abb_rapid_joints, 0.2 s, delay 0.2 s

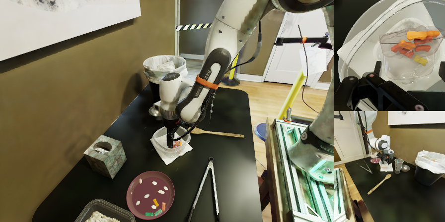R joints 3 35 2 -124 -5 159 -8, 552 59 53, 0 0 -100, -28 96 0, 84. Camera 344 561 650, 33 -73 -60, -92 -39 -4
MoveAbsJ [3.3,35.1,2.2,-123.7,-4.7,159.1,-7.8], vmax, fine, tool0;
g_MoveTo 84.2;

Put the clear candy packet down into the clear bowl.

MoveAbsJ [2.5,24.9,3.2,-126.4,-3.6,151.5,-8.7], vmax, fine, tool0;
g_MoveTo 84.4;
